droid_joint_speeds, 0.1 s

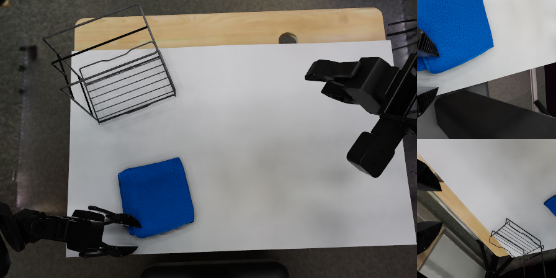R joints 50 -104 -46 -123 9 -12 41, 441 -196 300, 40 44 -81, 38 72 58, 41. L joints -20 78 -70 -113 13 -7 -37, 188 176 25, -13 -69 -71, -98 18 0, 40. Camera 204 6 990, 20 -1 -98, -4 -100 0

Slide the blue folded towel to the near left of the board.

[0.00, 0.00, 0.00, 0.00, 0.00, 0.00, 0.00, 0.57, 0.00, 0.00, 0.00, 0.00, 0.00, 0.00, 0.00, 0.57]
